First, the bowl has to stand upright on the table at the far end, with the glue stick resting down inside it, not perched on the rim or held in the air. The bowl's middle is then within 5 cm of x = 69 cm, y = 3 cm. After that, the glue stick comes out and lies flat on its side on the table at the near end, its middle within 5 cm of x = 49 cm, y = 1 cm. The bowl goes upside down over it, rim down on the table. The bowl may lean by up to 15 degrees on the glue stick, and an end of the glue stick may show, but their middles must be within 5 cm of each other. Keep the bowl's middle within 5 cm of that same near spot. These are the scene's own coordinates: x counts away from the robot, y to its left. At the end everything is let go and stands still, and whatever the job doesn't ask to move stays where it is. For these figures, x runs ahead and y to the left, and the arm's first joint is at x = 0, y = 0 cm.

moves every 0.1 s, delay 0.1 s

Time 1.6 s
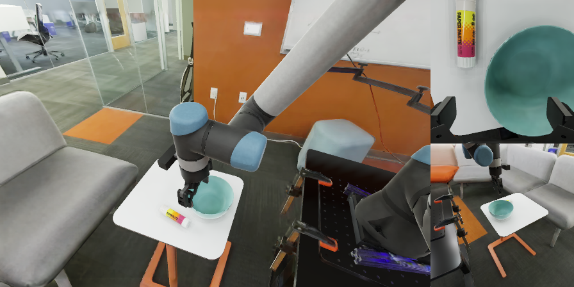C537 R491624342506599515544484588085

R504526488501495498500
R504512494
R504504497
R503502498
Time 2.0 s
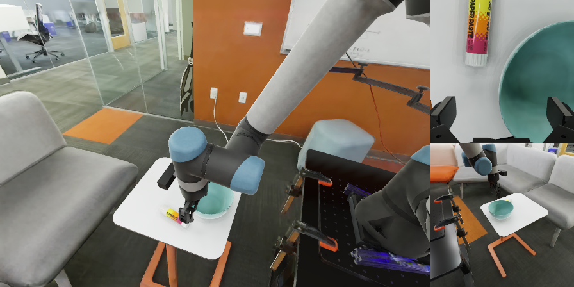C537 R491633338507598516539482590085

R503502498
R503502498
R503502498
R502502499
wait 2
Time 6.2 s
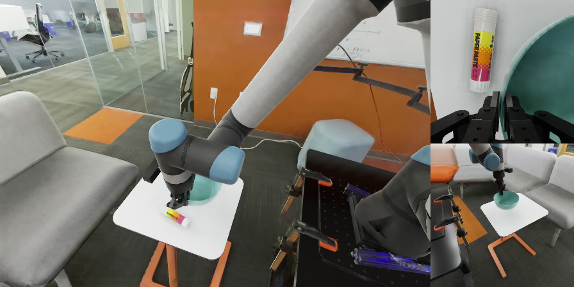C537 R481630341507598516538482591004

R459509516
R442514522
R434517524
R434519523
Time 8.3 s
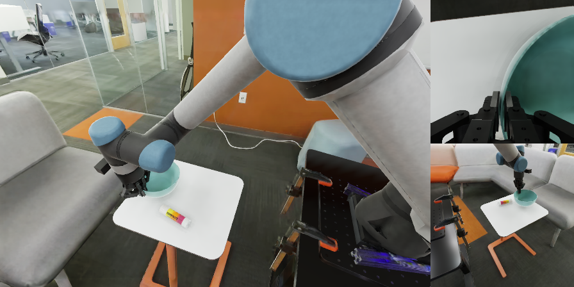C537 R443639355507598516538482591004

R500512500
R500508500
R499505500
R499503500
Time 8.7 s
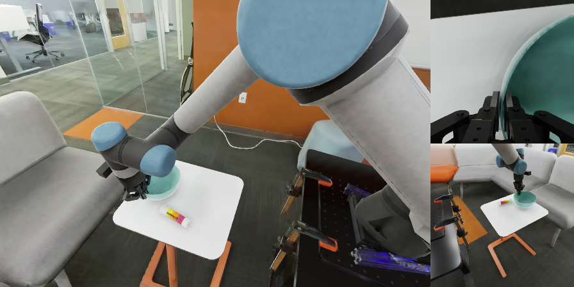C537 R443643355507598516538482591004

R499502500500500500526
R499500501500500500526
R499500501500500500525
R500499500500500500512
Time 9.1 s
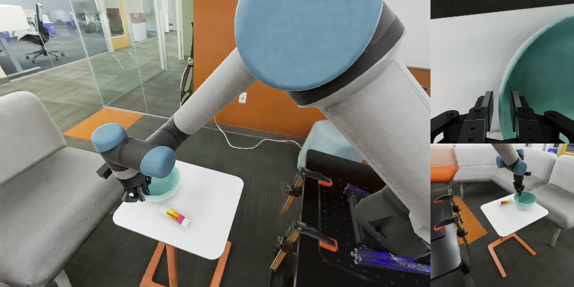C537 R443644355507598516538482591024

R499488498
R499477497
R509465491498501501513
R520461487497502502513
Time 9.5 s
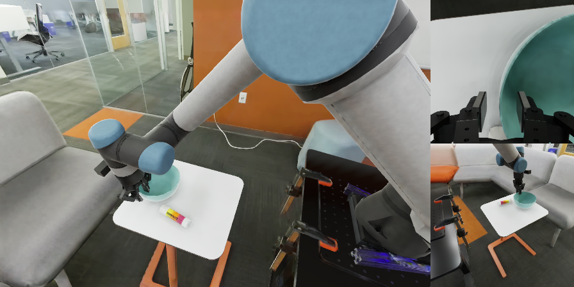C537 R443639354507598516538483591030

R525466486496502503521
R523473489497502502509
R514486495498502501508
R506492499
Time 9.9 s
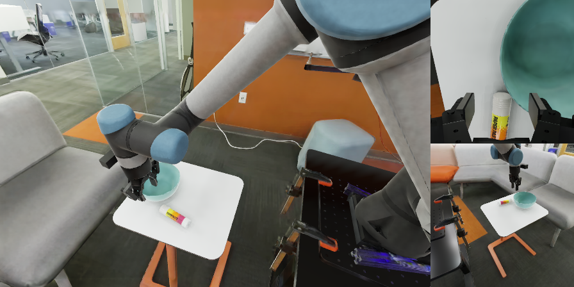C537 R451629349505599511541487591052

R501497502
R501497502
R500497502
R500498501
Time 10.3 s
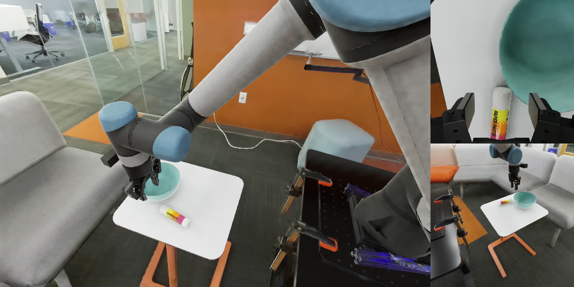C537 R452628349505599511541488590052

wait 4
R511507497498501501500
R536520487494503503500
R559529478490505505500
R555523477491505505500
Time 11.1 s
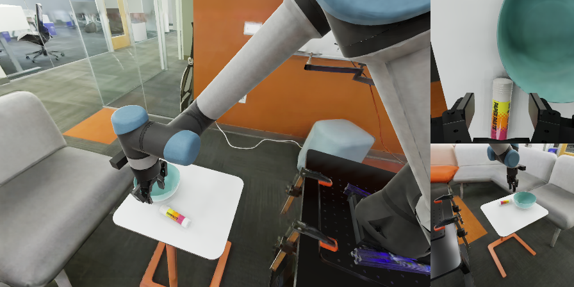C537 R460632346504600506544493590052

R529511488495503503500
R507502497
hold
hold
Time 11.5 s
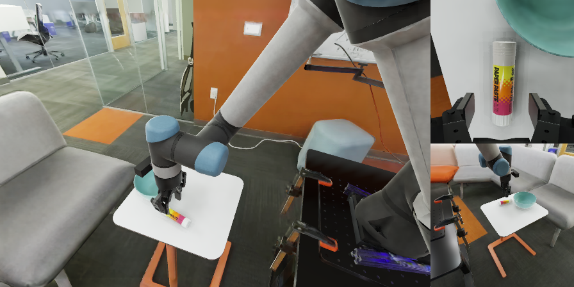C537 R471636342500600500547500588052

hold
R500506500
R500511500
R500515500
R500515501500501500500
R500516501
R500517501
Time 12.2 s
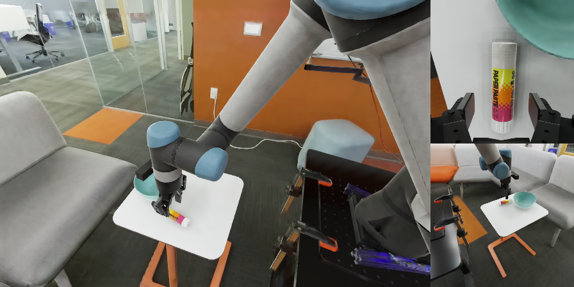C537 R471641342500600500548500588052

R500517500
R500517501500501500500
R500517501500501500495
R500517500500501500495
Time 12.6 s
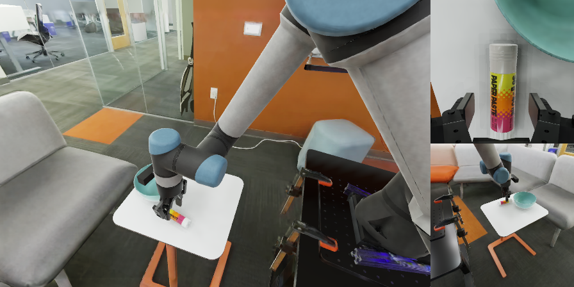C537 R471646343500600500548500587051

R500517500500500500495
R500517500
R500514500
R500512499
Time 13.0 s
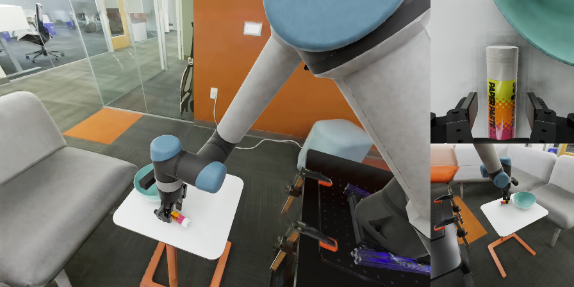C537 R471651343500600500549500587046

R500505499500500500460
R500501500500500500460
R500499500500500500460
R500500499500500499472
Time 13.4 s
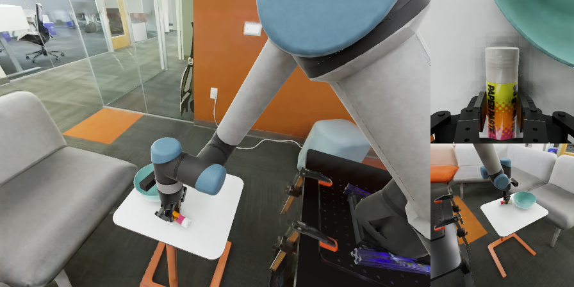C537 R471653343500600500549500587028

R500489499500500499473
R500478499500500500473
R499462501500500500473
R498454503
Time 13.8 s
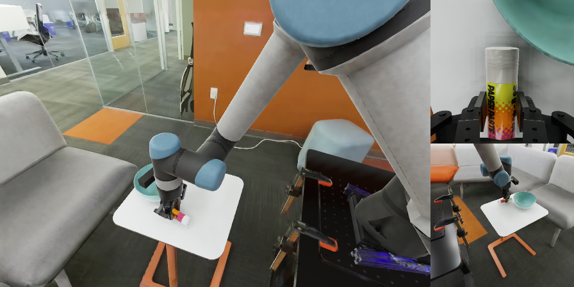C537 R471647343500600500549500587027

R491454515500499500490
R483460527500498501490
R481472530500497500490
R484478525
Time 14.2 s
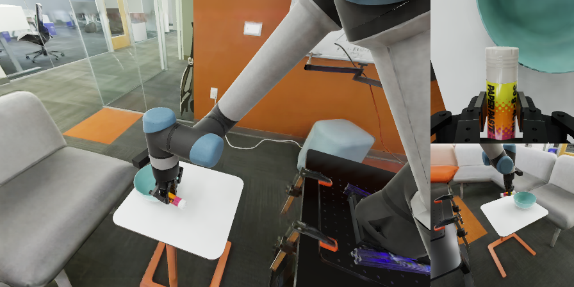C537 R467632349500600500548500588027

R491489513
R496494507
hold
hold
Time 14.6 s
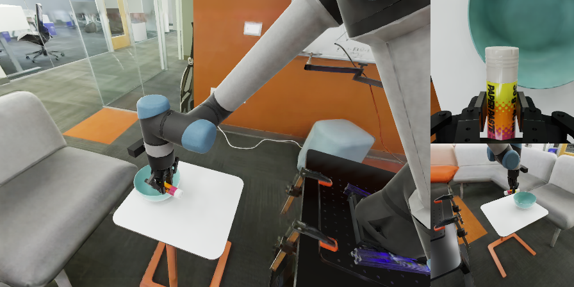C537 R464628353501600500546500589027

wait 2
R491502513500498501490
R472508540500495500490
R459514565500493500490
R464515561500494500490
R483511533500497500490
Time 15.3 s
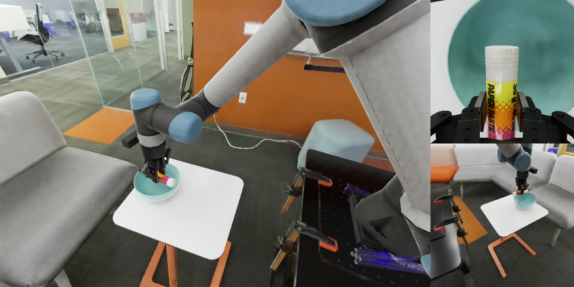C537 R453630369500600500541500591027

R497506508
R502504499
R501504499
R501503499
R501503499
R501502499
R501502499
hold
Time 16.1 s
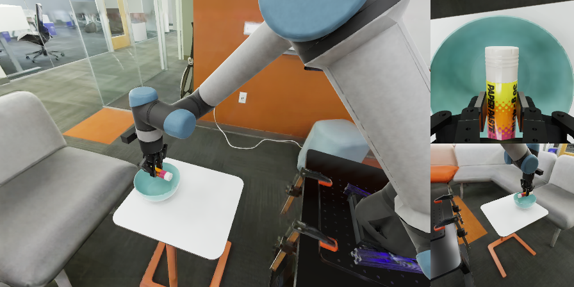C537 R451632374500600500540500592027

hold
R500506499
R499511500
R498515500
R497514500
R498513500
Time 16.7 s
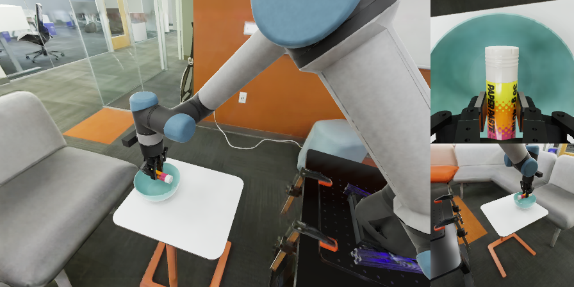C537 R451636374500600500540500592027

R498513500
R498513500
R498513500
R498513500
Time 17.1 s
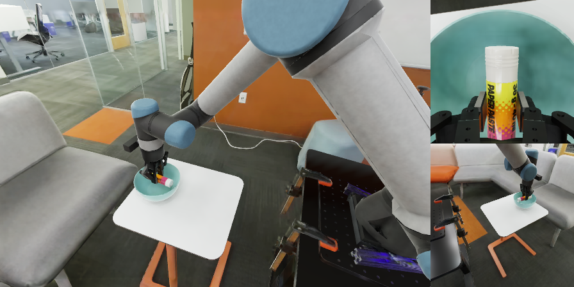C537 R451641374500600500540500592027

R498513500
R498513500
R498513500
R497510500
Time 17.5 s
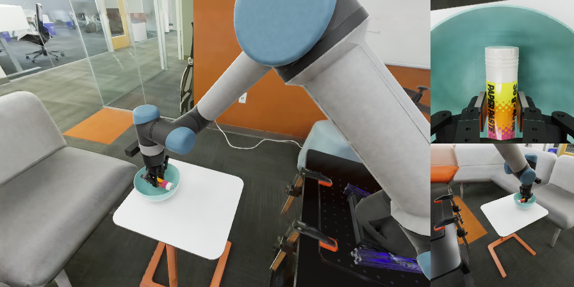C537 R451646374500600500540500592027

R497508500
R497504500
R498503500
R498500501500500500523
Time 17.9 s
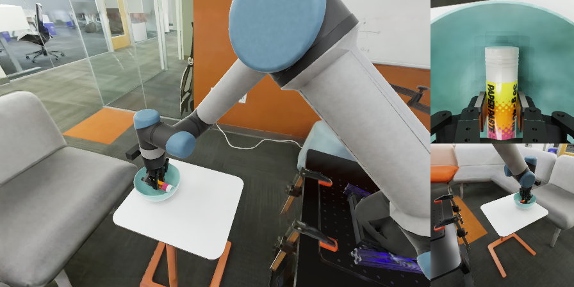C537 R451649373500600500540500592027

R498499501500500500523
R498499500500500500523
R498499500501500501514
hold
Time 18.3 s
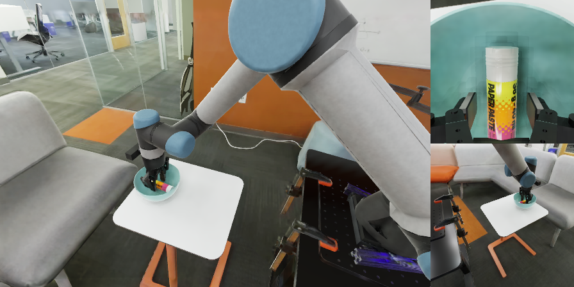C537 R451649374500600500540500592049

hold
R500486500
R500473500
R500464500
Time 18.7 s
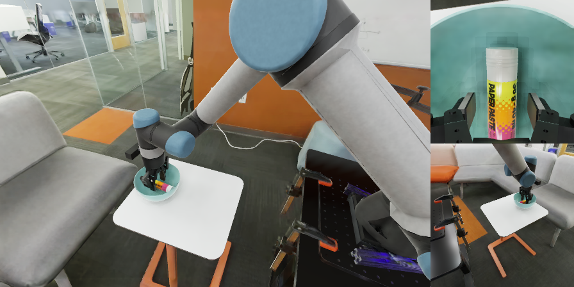C537 R450647374500600500540500592050

R500464500
R500476500
R500488500
R500497500
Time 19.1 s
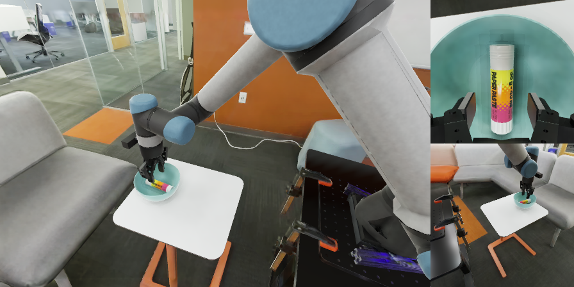C537 R450637374500600500540500592050

R500498500
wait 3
R500505500
R500510499
R501515499
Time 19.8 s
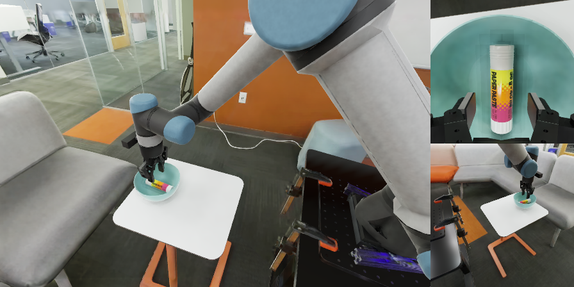C537 R450637374500600500540500592050

R502517499
R502518499
R502519499
R502519499
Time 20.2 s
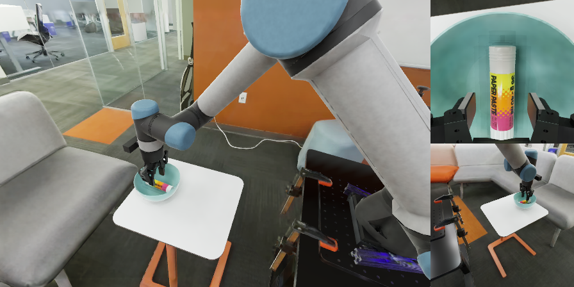C537 R450641374499600501540500592050

R501519500
R501519500
R500519500
R500516500
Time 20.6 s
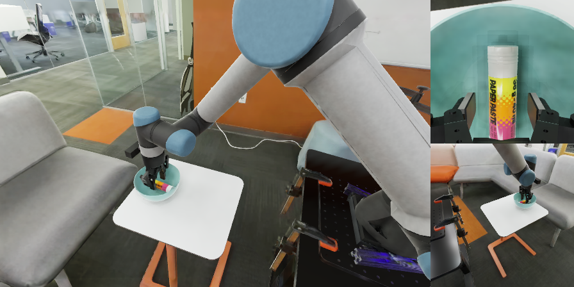C537 R451648373500600500540500592050

R500513501
R500506501499500500460
R500501501499500500460
R500499501500500500460
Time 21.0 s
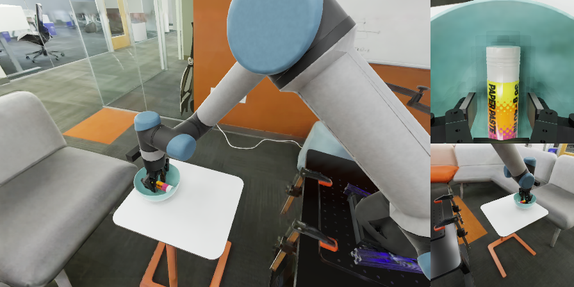C537 R451651373500600500540500592048

R499499501500500500468
R499487501500500500473
R499474501500500500473
R503456500500500500473
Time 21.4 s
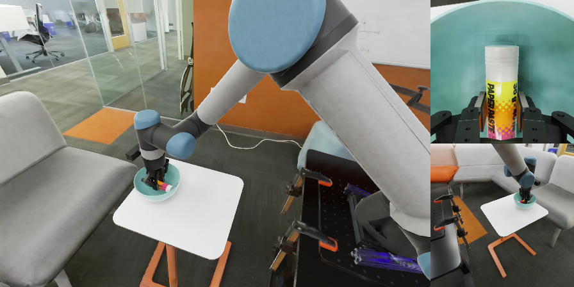C537 R451648373500600500539500592027

R506448499
R522449493
R536457489
R547464486
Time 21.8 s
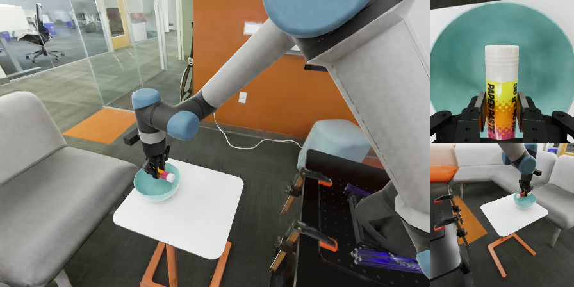C537 R456631371500600500539500592027

R546464487
R539470490
R532475492
R517487497
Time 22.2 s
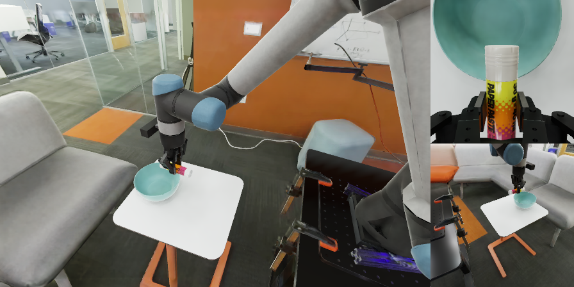C537 R472619367500600500539500592027

R507494499
hold
hold
R505508500
R517528497
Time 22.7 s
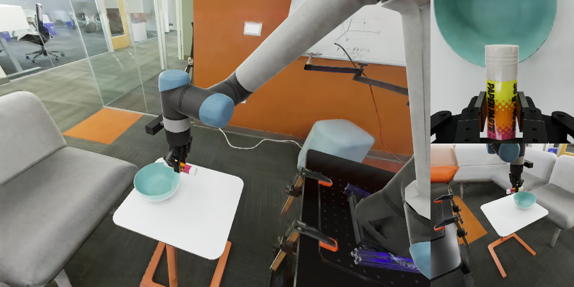C537 R475617366500600500539500592027

R534551492
R549565487
R556563482
R552552481
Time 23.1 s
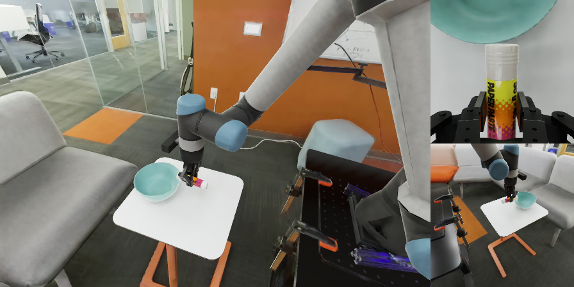C537 R487634363500600500539500592027

R537533485
R518516492
R505505497
R501502499
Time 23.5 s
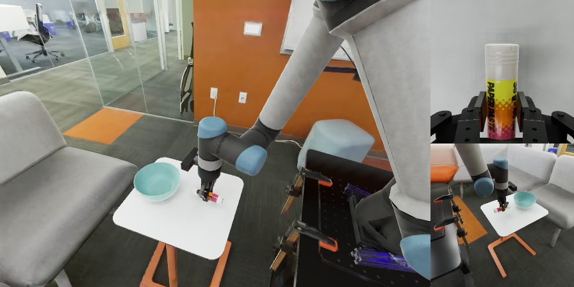C537 R499644359500600500539500592027

R501502499
R501502499
R501502499
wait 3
R500506500
R500511500
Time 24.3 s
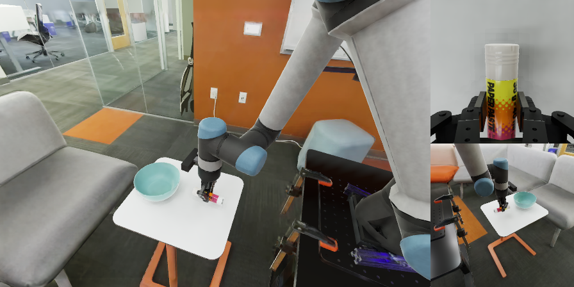C537 R499645358500600500539500592027

R500514500
R499514501
R499511501
R499509501
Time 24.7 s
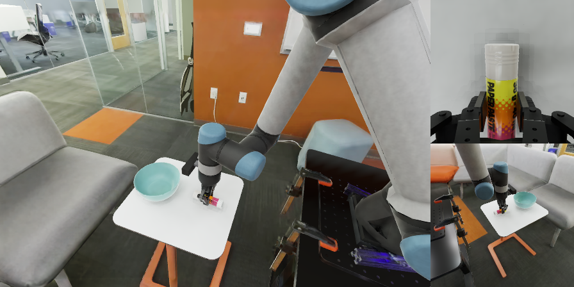C537 R500650358500600500539500592027

R499505501
R499504501
R498501501500500500517
R498500501500500500517
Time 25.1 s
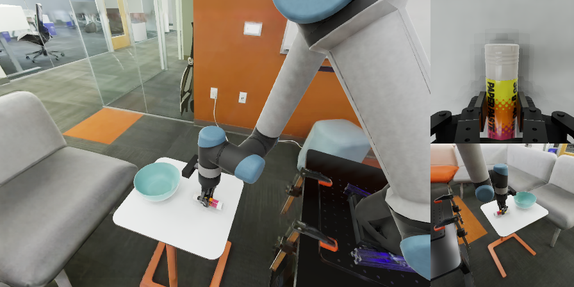C537 R500652358500600500539500592027

R499499501500500500517
R499499501501500500510
R499499501
R499498501
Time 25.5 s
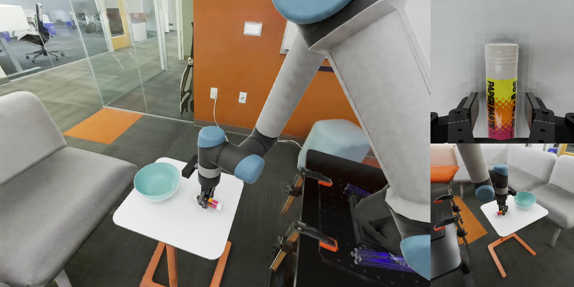C537 R499652358500600500539500592044

R498485500
R496472500
R480461499502500500500
R464460497503500499500
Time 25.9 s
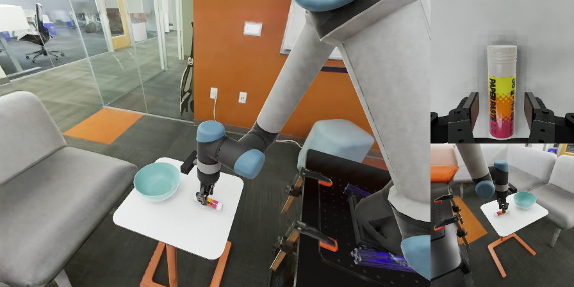C537 R499648358500600500539500592044

R459466496504500499500
R465472497504500499500
R481485499
R491492500
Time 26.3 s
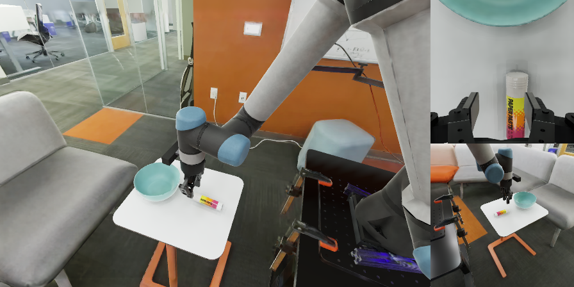C537 R486635357502600504540496592044

hold
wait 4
R494500500
R478501502501500499500
R456501504503500498500
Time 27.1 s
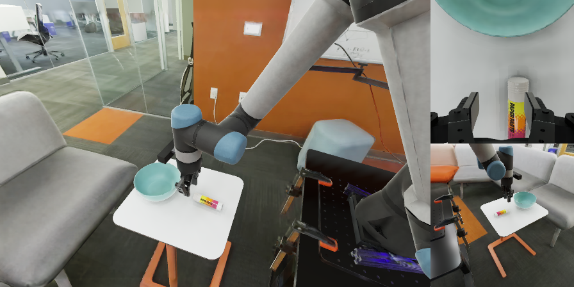C537 R483633357502600505540495592044

R438502502504500497500
R427502498505500497500
R426502492505500497500
R432502488505500497500
